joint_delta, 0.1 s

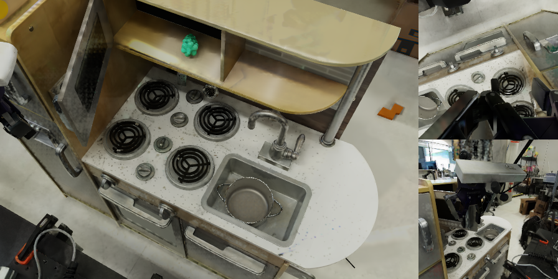R joints 21 2 6 -141 -12 147 55, 451 224 339, 12 -4 -99, 29 96 0, 41. Camera 282 -281 950, 45 26 -86, 50 -87 0

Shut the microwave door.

R499521488516403512653499
